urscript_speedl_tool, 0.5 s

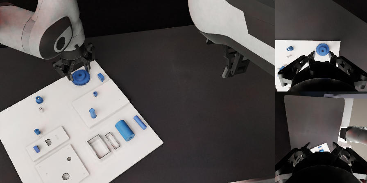R 173 482 381, 1 100 2, 23 2 -97, 85. L -194 746 531, -1 100 0, 80 1 60, 52. Camera 797, 0 85 52, 100 0 0

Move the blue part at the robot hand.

speedl(in_tool([0.000, 0.000, 0.000, 0.00, 0.00, 0.00]), a=5) # right
rq_move(0) # right
speedl(in_tool([0.001, 0.000, 0.016, 0.00, 0.00, 0.00]), a=5) # left
rq_move(101) # left
